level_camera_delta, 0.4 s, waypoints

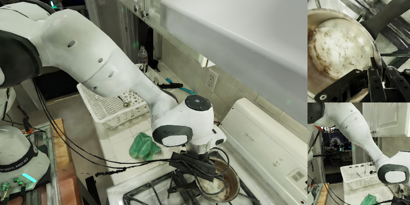R 164 649 299, 14 99 -8, -88 16 44, 6. Camera 712, 0 69 72, 100 0 0

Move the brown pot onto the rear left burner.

R512504497500496498495
